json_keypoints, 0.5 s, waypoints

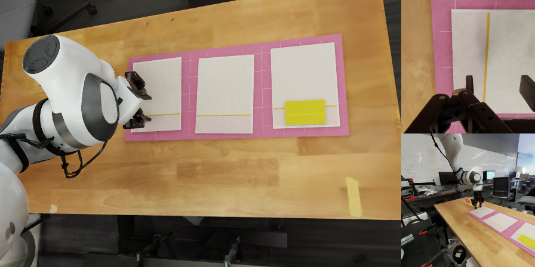R 595 134 62, 0 0 -100, 100 4 0, 52. Camera 425 -196 706, 15 26 -95, 2 -96 -26
{"arm": {"points": [595.1, 134.0, 181.7, 558.7, 132.3, 61.7, 631.0, 135.3, 61.6]}}

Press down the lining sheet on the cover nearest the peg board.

{"arm": {"points": [589.6, 133.8, 280.9, 537.6, 131.5, 161.0, 641.2, 135.6, 160.8]}}
